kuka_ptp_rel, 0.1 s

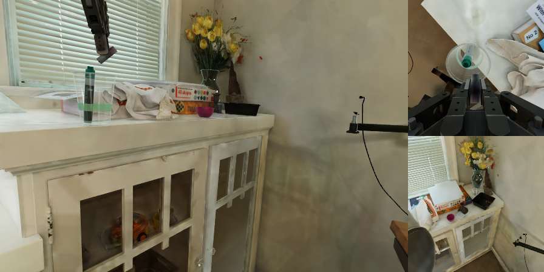R joints -179 -37 38 -84 -95 -35, 800 123 556, -13 -9 -99, 59 -81 0, 13. Camera 389 492 466, 40 -90 -17, -91 -42 6

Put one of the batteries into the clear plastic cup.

PTP_REL {A1 0.07, A2 -0.25, A3 2.08, A4 -2.42, A5 0.01, A6 0.94}
GRIP(0.5)
